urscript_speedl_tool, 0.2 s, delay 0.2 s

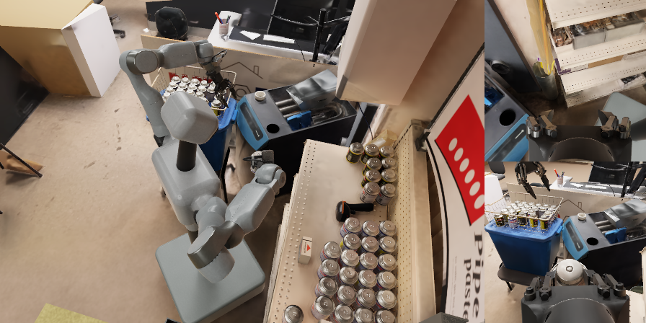R 72 1101 861, -9 61 78, 99 0 12, 44. L -54 1125 1229, 47 85 -25, -50 2 -87, 79. Camera 1267, 0 80 60, 100 0 0

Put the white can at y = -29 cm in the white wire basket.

speedl(in_tool([0.108, -0.047, 0.129, 0.18, -0.03, -0.12]), a=5) # right
rq_move(255) # right
speedl(in_tool([0.237, 0.149, 0.064, -0.51, -0.12, 0.87]), a=5) # left
rq_move(30) # left
